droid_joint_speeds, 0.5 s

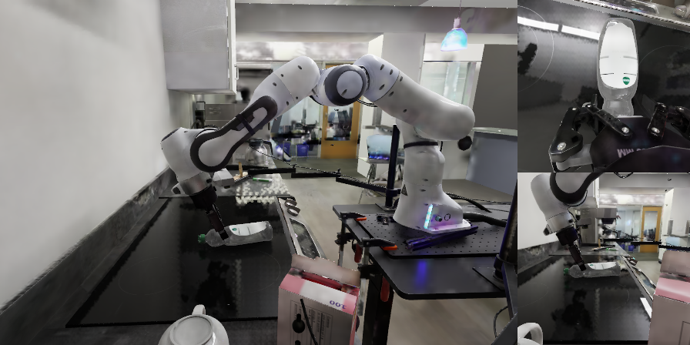R joints 4 58 0 -68 -3 103 -9, 643 27 44, -39 -9 -92, -24 97 0, 88. Camera 563 832 442, -4 -97 -24, -100 4 0

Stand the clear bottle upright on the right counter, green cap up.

[0.00, 0.02, 0.00, 0.00, 0.00, 0.02, -0.01, 0.45]
